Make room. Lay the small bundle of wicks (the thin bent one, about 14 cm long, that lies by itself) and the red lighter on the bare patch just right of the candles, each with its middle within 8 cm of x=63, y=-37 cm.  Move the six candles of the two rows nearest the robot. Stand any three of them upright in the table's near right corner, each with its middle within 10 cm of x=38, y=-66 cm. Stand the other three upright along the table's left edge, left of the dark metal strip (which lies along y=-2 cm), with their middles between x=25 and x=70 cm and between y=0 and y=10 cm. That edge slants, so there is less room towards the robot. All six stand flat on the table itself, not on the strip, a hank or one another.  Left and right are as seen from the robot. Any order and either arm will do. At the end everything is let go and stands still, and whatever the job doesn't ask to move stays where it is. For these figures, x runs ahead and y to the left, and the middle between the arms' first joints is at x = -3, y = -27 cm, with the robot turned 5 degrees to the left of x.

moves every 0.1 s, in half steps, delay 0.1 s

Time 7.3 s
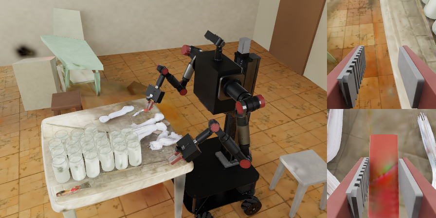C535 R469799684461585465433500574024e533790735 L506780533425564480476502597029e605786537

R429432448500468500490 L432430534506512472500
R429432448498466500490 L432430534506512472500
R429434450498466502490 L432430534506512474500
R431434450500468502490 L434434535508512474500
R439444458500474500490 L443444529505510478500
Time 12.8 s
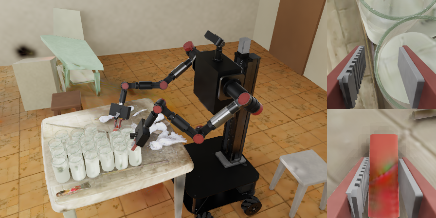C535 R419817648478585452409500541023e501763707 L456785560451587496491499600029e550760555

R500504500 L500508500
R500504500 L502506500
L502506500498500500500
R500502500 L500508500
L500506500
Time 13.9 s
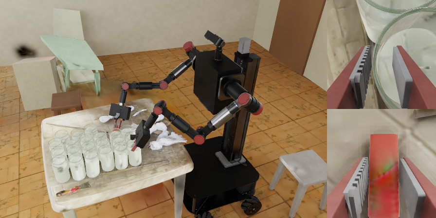C535 R419818648478585451409500541036e501763707 L456787560450587495491500600007e550761555

L500500500500500500493
R500478502 L504478501500500500495
R503456503 L509458502500500500495
R527440519498504502500 L518430498500500500495
R551432534498508502500 L524408497
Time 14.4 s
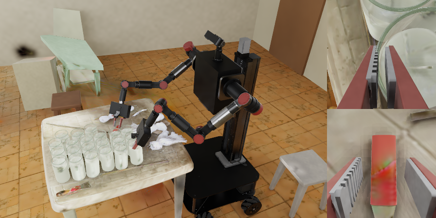C535 R422807651476584452410499543036e504766706 L460777560452588495491501600006e549758553

R567440542498508500500 L539414475
R572440546496510501500 L555426453
R560452538496510499500 L551446452
R546464531498506498500 L538458461
R522480518 L520476479
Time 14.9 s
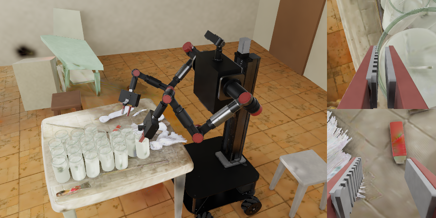C535 R436795661473583452413500549036e513772705 L470762551452587495491501600006e547754550

R505496505 L503492495
hold
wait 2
L511528485e519526492
L542592452502500500495e564582474
L574636428e603614465
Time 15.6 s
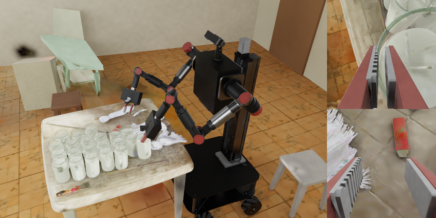C535 R437794662472583452413500549036e514773705 L474769546450587497492499600005e551758547

L571612443e594592473
L536550476e547542490
L507510494
hold
hold
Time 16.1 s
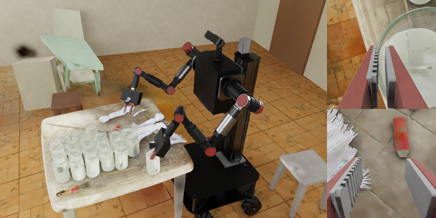C535 R437794662473583452413500549036e515775706 L484784539452588496492500600005e564772543

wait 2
R505508513498504500500e510512508
R517532556494512499500e532540534
R535558603492518500500e561566564
R557566635494522501500e585576586
R569554634498520502500e594566590
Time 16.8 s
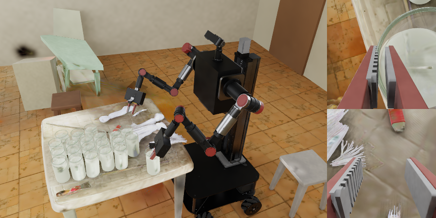C535 R444803679466580451419502559036e525783715 L483784539452588496492499600005e564772543

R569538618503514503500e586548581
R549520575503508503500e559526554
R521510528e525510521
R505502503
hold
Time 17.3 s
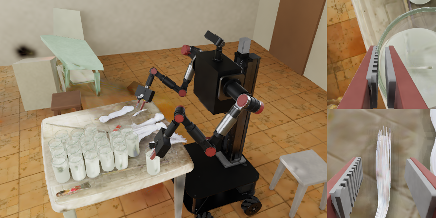C535 R454809696461580454424500564036e539791728 L483784539452588496492499600005e564772543

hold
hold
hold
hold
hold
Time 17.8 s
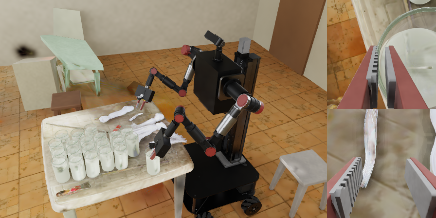C535 R454809696461580454424500565036e538791727 L483784539452588496492499600005e564772543

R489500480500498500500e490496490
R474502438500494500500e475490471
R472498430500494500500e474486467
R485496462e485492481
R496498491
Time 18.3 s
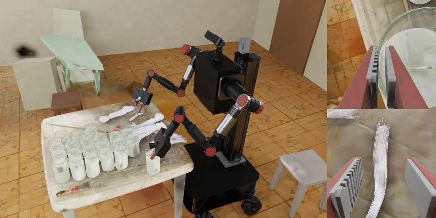C535 R450808686463580453421500562036e535790724 L483784539452588496492499600005e564772543

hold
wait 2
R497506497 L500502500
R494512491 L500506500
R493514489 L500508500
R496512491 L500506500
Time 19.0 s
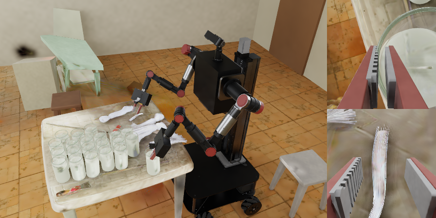C535 R449810684462580453422500562036e535789723 L483785539452587497492499600005e565772543

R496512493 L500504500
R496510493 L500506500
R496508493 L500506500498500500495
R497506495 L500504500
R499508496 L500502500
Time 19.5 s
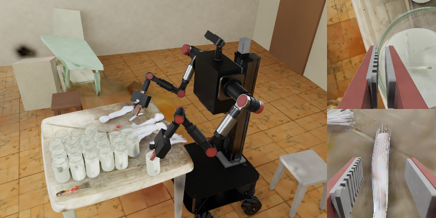C535 R448812683462580453422500563036e536789722 L483786539452587496491500600005e566773543

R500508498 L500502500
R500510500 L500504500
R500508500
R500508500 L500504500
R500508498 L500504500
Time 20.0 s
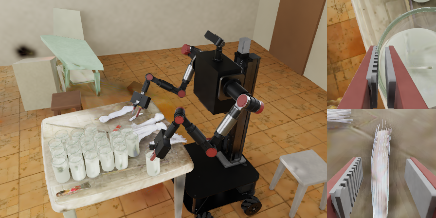C535 R447814682462580453422500563036e536790722 L483786539451587496491500600005e566773543

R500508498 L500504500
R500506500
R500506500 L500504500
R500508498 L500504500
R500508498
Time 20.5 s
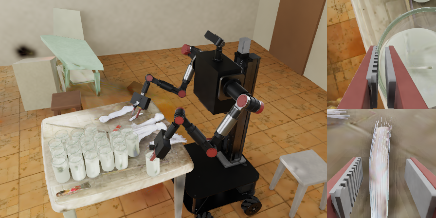C535 R447816682462580453422500563036e537790722 L483787539451587496491500600005e566774543

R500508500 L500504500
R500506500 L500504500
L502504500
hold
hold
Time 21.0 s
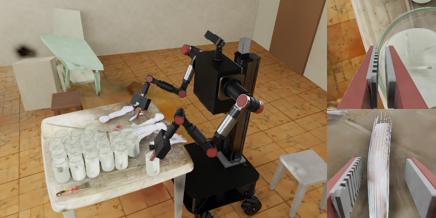C535 R447818682462580453422500563036e538790722 L483787539451587496491500600005e566774543

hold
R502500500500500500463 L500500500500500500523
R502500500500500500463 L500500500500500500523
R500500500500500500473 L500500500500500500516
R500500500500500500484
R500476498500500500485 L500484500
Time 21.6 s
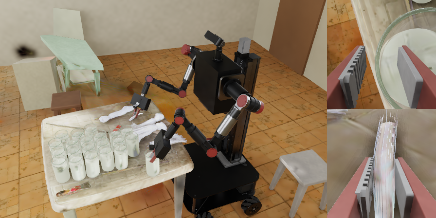C535 R448817682463580453422500562016e535789721 L483786538451587496491500600028e564772543

R497452497500500500485 L498466500
R477434472500496502490 L478446503
R462426447500492502490 L458434505
R450424431500490500490 L434430507500498502500
R445428426500488500490 L417432506
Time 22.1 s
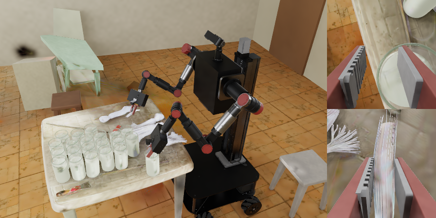C535 R441802673465580452419500559016e524783716 L475774539451587495490501600028e556762543

R445430426500488502490 L413432507
R444430424500488502490 L411430507500498500500
R456442438500490500490 L428442506
R462450449500492500490 L440450507
R480474474 L468472505
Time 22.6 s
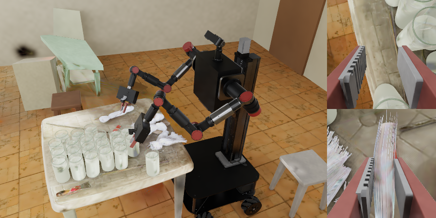C535 R427786655470580448413499550016e506769708 L454758540451587494489501599028e543743544

R494492493 L492490502
hold
hold
hold
R499506494e502502500
R490526475498498500490e503500497
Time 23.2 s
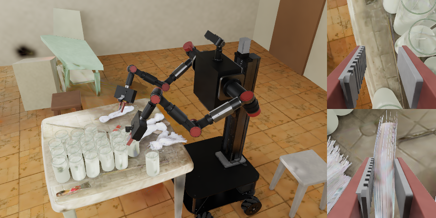C535 R427785654470580448413499550016e504767706 L453757540450587494489501599028e542739545

R484550454498494500490e505498493
R484572438500490498490e504496489
R490584428500490500490e503494487
R496588429500492500490e506498489
R505584438500492500490e504496489
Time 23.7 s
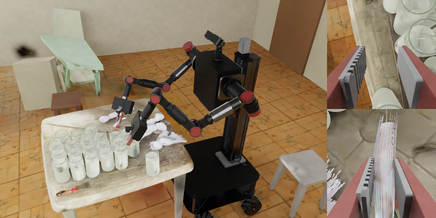C535 R424805638474580446410500544016e505766704 L453757540450587494489501599028e542739545

R510570451500494500490e504498491
R510542469e503498493
R504516489e500498498
R501502496
hold
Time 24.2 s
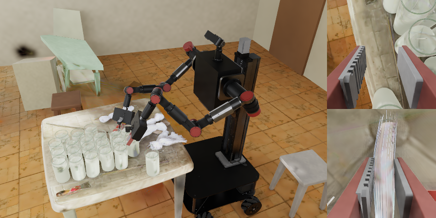C535 R425815631476580446409500541016e506766703 L453757540450587494489501599028e541740546

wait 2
L487512507e499504506
L461542527500498500500e495504522
L437574549502496500500e492504537
L429594559e492502545
L441588556e493502541
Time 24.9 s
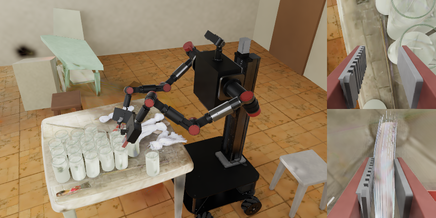C535 R425815631476580446409500541016e506766703 L440773550451587495487499599028e540740551

L466560540e496502528
L487524517e499502513
L498504502
hold
hold
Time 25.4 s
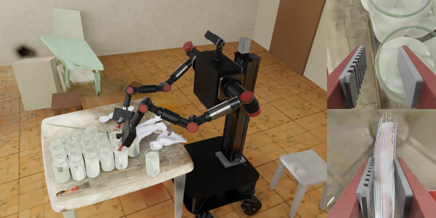C535 R425815631475580446409500541016e506766703 L438779554451587494487499599027e540741555

hold
R500502500 L500506498
R500506502 L500512498498500500500
R500506500500498500490 L500512500
R498506500 L500514500
R500504500 L500512500
R500504500 L500510500
L500508500
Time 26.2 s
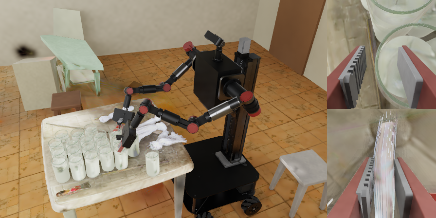C535 R425816631476580445408500540016e506766703 L437782554451587494488500599028e540742555

R500502500 L500506500
R500502500 L500506500
R500504500 L500506500
L500508500
R500504500 L500508500
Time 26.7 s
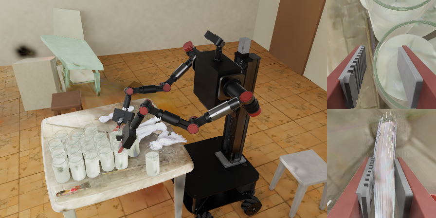C535 R425817631476580445408500540016e506766703 L437784554451587494488500599028e541743555

L500506498
R500502500 L500508498
R500504500 L500508500
R500504500 L502508500
L500506500
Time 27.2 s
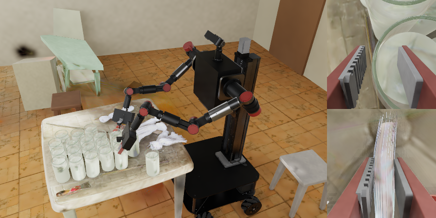C535 R425817631476580445408500540016e506766703 L438786554451587494488500599028e541744555

R500502500 L500506500
hold
hold
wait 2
R500500500500498500514 L500500500498500500472
R500500500500498500513 L500500500498500500472
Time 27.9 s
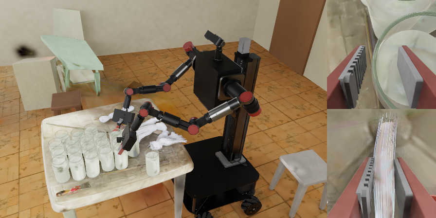C535 R425818631476580445408500540019e506766703 L438786554451587493487500599018e541744555

R500500500500500500509 L500500500500500500482
L500498498500500500493
R500478500 L502486502500500500493
R500458498 L505476503500500500493
R505430485500506500500 L507460505
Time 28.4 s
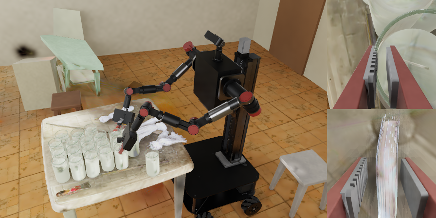C535 R425814631476580445408500540028e506765702 L439786554452588493488501599008e541743555

R513412475498512500500 L510444506
R515406468498514502500 L508438498
R518404463498516502500 L506436490
R518402459498516502500 L500436461
R518404459498514502500 L494436438
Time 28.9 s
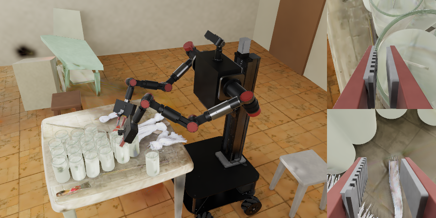C535 R429787621467579448416500554028e508759694 L440769550452588494488501599008e539737553

R515416466498512502500 L494446436
R513434475498510500500 L495456448
R505466487 L496476472
R501490496 L498490490
hold
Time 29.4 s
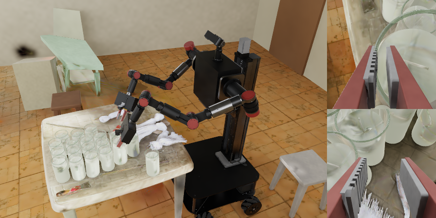C535 R431775617463578449419500559028e508754689 L440762541452587493488501599008e538730547

hold
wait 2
L494524481e504510491
L488584439e514528472
L491628406e522542460
L501608420e518532469
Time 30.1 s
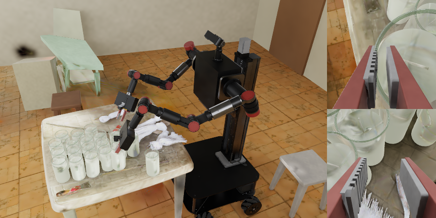C535 R431775617464578449419500559028e508754689 L438778530452587493488501599008e540733545

L504550462e509514486
L500508492
hold
hold
hold
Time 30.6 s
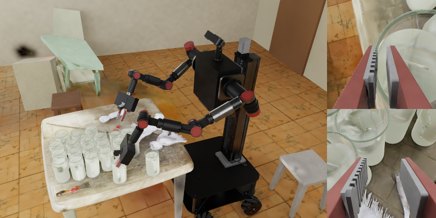C535 R431776617463578450420500560028e510754687 L438784525452587493488501599008e542737542

hold
R506504489500506500500e509500494
R516512464500518502500e528502479
R527514445497524503500e543502470
R524510454497518503500e536502476
R512504479498508502500e516500488
R503500495
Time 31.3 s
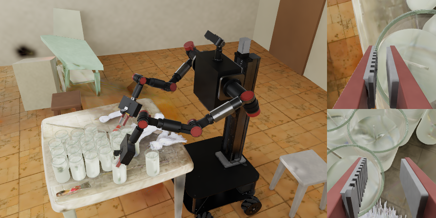C535 R435778608455577454429500570028e515754684 L438784525452587493488501599008e542737542

hold
hold
hold
R500506500 L500504500
R500512498 L498506500
R500512498 L500506500
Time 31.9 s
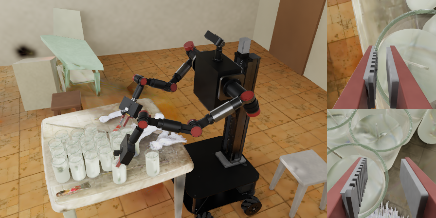C535 R435779608455576454429500570028e516755684 L438784525452587493487501599008e542737542

R500510500 L500506500
R500510500 L500506500502500500493
R500510500 L500506500
R498508500 L500506500
R500506500
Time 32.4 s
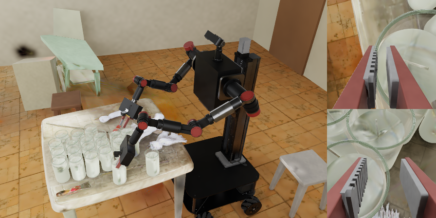C535 R435781608455576454429500570028e516756684 L438786525452587494487500599008e542737542

R500506500 L500504500
R500508500 L500504500
R500508500 L500504500
R500508500 L500504500
R500506500 L500504500
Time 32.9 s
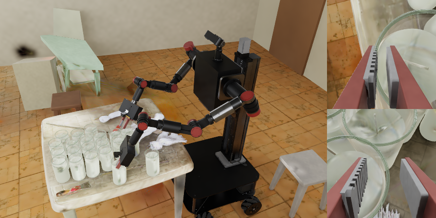C535 R435783608455576454429500570028e517757684 L438787525452587494487500599008e542737542

R500506498 L500504500
R498508498 L502504500
R500508500 L502506500
R500508500 L500506500
R500506500 L500504500
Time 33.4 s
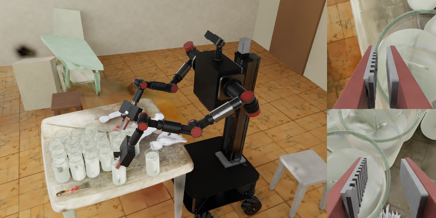C535 R435785608455576454429500571028e517757685 L438787525451587494487500599008e542738542

hold
hold
hold
hold
R500498500502498500472 L502502500500500500521
R500498500502498500472 L502502502502500500521
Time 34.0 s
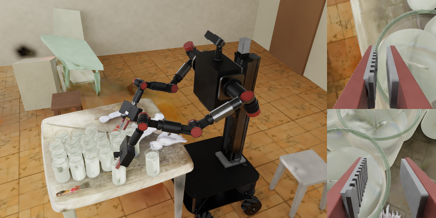C535 R435786608455577455429500570019e517757685 L438786525451587494487500599013e542738542

R500500500500500500481 L500500500500500500514
R500500500500500500494
R497480505500500500494 L500488500
R495460507500500500494 L500476502
R495434515 L501462506
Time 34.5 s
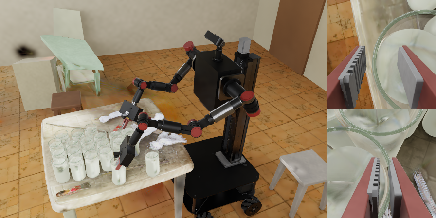C535 R436784609456578456428499569007e516756685 L438785525451587494487500599028e542737542

R492412520 L504450509
R506414544 L507444523500502500500
R520428563500498500494 L510444537
R527436574500496500494 L512442543500502500500
R529438575 L514442544500504500500
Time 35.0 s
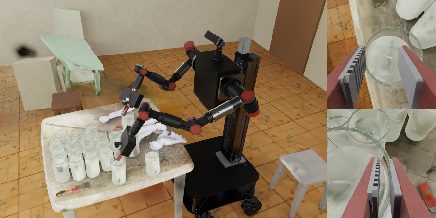C535 R439762624457578455427499568007e512753685 L440769533451587495489499599028e540733544

R529438575498498500494 L514442544
R529438575498496500494 L512442544
R522448563 L510452537500502500500
R517460548 L508464527
R510478525 L505482515
